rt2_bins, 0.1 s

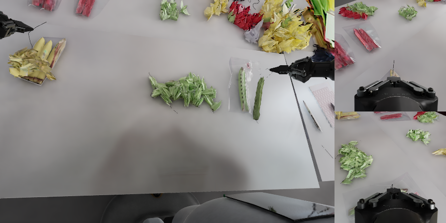R 516 -348 136, 36 64 -68, 87 -50 -1, 0. L 602 446 140, 46 -52 -72, -75 -67 0, 0. Camera 135 204 715, 34 -23 -91, -7 -97 22

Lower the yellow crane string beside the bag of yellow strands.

0 133 128 121 128 128 128 255 133 124 124 127 126 132 255
